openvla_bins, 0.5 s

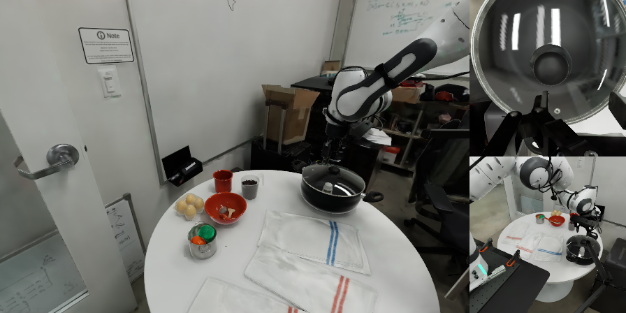R 370 17 901, -2 87 49, -69 34 -64, 68. Camera 624, 0 -89 -46

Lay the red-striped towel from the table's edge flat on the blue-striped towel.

103 146 97 128 119 125 199
